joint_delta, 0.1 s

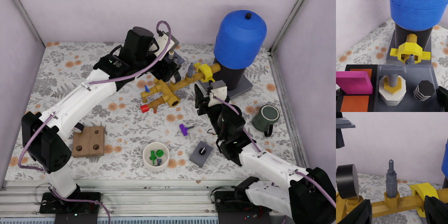R joints 32 62 24 38 15 -2, 334 -153 260, 96 28 0, 28 -96 3, 48. L joints -38 101 101 -30 8 8, 398 -34 320, 58 -63 -51, -75 -66 -5, 80. Camera -161 4 956, 49 -4 -87, -1 -100 4

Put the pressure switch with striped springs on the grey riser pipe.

R497508455615496483501 L485586616475544521460
